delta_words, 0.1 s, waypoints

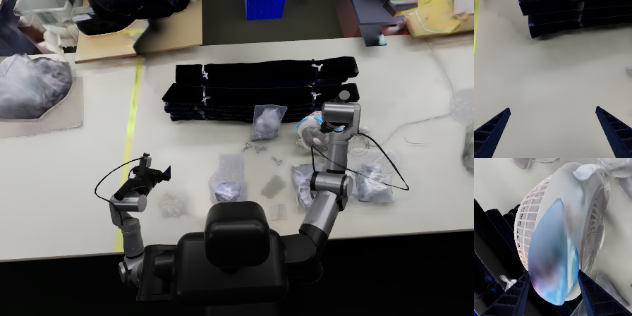R 416 1005 574, 25 91 34, -52 42 -74, 56. L -379 1086 397, 15 58 80, 98 2 -20, 103. Camera 1292, -1 93 37, 100 1 0

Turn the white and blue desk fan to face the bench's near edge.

R right 10 up 2 near 6 tipaway 1 ccw 20 tipleft 1 close 22
